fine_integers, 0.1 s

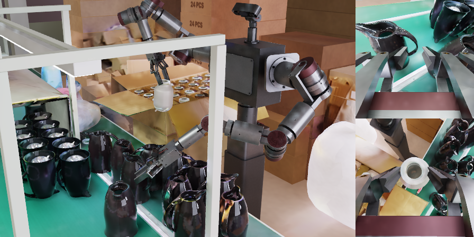R 299 -223 421, -19 32 -93, 86 50 0, 59. L 660 154 179, 64 -44 -63, -51 -86 7, 34. Camera 1329 1414 936, -53 -78 -34, -83 56 0
29890,-22261,42077,-13944,-24246,-2687,5871,66012,15443,17871,25177,-6492,11631,3417

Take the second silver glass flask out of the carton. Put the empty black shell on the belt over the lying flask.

29887,-22258,42075,-13943,-24248,-2685,1738,67155,14216,16181,25212,-6426,11639,3510
